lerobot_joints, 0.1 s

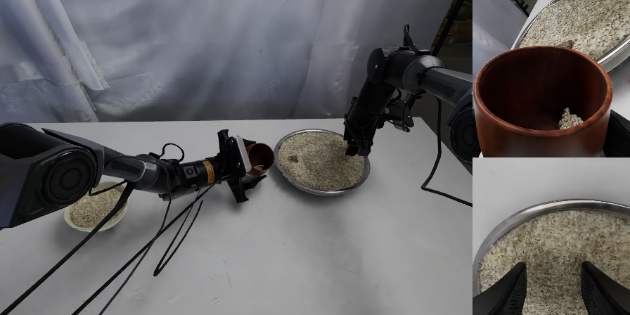R joints 4 139 -120 0 66 100, 529 -281 71, 20 0 -98, -97 16 -20, 39. L joints -24 143 -82 44 -42 14, 492 -50 56, 55 -78 -30, -73 -27 -63, 75. Camera 17 -12 495, 74 1 -67, 0 -100 -2
{"right_j1.pos": 3.6, "right_j2.pos": 138.8, "right_j3.pos": -120.5, "right_j4.pos": 0.1, "right_j5.pos": 65.8, "right_j6.pos": 100.4, "right_grip.pos": 39, "left_j1.pos": -24.5, "left_j2.pos": 143.3, "left_j3.pos": -81.8, "left_j4.pos": 43.8, "left_j5.pos": -41.8, "left_j6.pos": 13.6, "left_grip.pos": 75}

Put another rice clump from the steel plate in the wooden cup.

{"right_j1.pos": 3.6, "right_j2.pos": 139.6, "right_j3.pos": -120.2, "right_j4.pos": 0.1, "right_j5.pos": 65.8, "right_j6.pos": 100.5, "right_grip.pos": 40, "left_j1.pos": -24.5, "left_j2.pos": 143.3, "left_j3.pos": -81.8, "left_j4.pos": 43.8, "left_j5.pos": -41.8, "left_j6.pos": 13.6, "left_grip.pos": 60}
